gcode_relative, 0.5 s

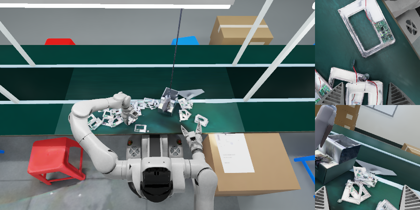R 367 -260 180, 93 0 -36, 13 -93 34, 119. L 476 206 27, -1 -1 -100, -84 54 0, 69. Camera -162 14 1359, 51 -3 -86, -2 -100 2

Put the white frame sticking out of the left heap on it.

T2 G91 G1 X-0.2 Y0.3 Z-6.4 A0.0 B0.0 C0.0 S68.9
